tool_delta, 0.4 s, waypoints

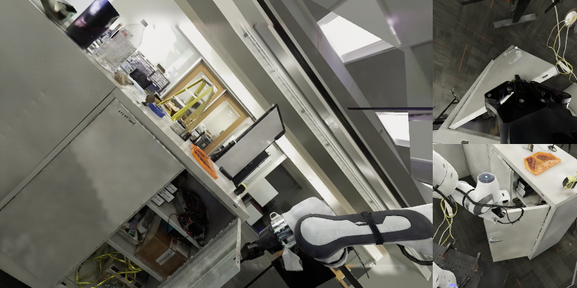R 382 252 563, -7 99 11, -78 1 -63, 0. Camera 189, 6 6 100, 68 -73 0

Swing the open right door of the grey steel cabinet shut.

R449541510501491507501
